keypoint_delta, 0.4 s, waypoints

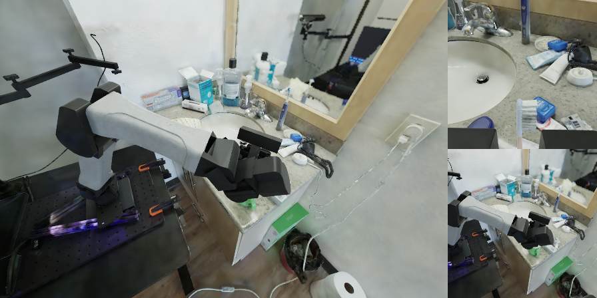R 97 382 311, 42 37 83, 89 5 -46, 5. Camera 518, 1 70 72, 100 -1 0

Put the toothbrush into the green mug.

R498514499509499496501497500
